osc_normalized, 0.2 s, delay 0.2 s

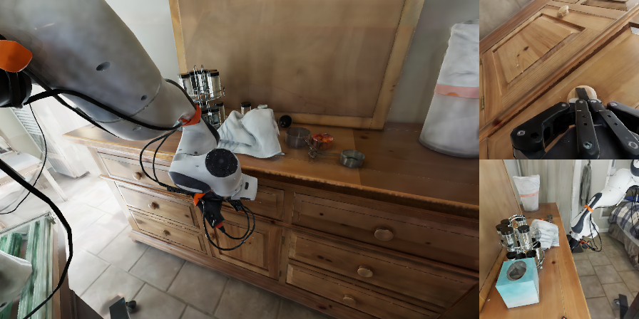R 592 -50 -172, 31 44 -84, 1 88 47, 0. Camera 301 -504 342, 52 67 -53, 76 -64 -7

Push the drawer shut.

[0.002, 0.001, 0.002, 0.000, 0.000, 0.000, 1.00]
